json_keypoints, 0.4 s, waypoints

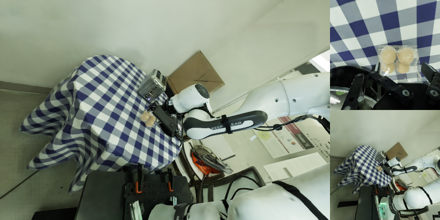R 467 41 95, 27 -15 -95, 48 88 0, 88. Camera 74 422 461, 64 -63 -45, -15 -67 73
{"arm": {"points": [434.2, 58.6, 209.5, 440.7, -6.0, 95.1, 492.8, 88.3, 95.6]}}

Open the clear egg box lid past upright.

{"arm": {"points": [433.8, 57.8, 210.1, 439.7, -7.0, 95.8, 492.0, 87.2, 95.9]}}
